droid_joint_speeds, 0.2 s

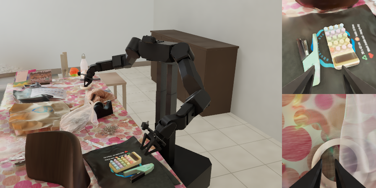R joints 46 45 -55 -67 -58 18 53, 179 -744 22, 34 -26 -91, -59 -81 1, 23. L joints 46 -41 -24 46 43 -41 -42, 722 412 98, 64 -33 -69, -46 -89 -1, 49. Torso joints 80. Base. Camera 1557 1133 778, -70 -62 -34, -66 75 0

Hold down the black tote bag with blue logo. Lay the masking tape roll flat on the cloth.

[-0.02, -0.05, 0.00, -0.12, 0.00, -0.10, 0.04, 0.60, 0.00, -0.08, -0.11, 0.16, 0.17, -0.45, -0.29, 0.60, 0.000, 0.000, 0.000, 0.00]
